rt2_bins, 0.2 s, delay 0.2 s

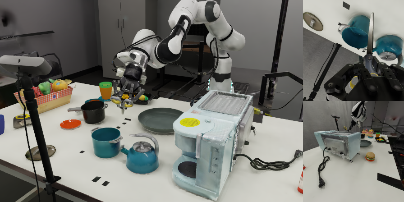R 837 -215 183, 67 3 -74, -37 88 -30, 28. Camera 1616 296 555, -84 -41 -36, -44 90 0

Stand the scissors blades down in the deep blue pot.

0 138 125 131 139 120 120 255
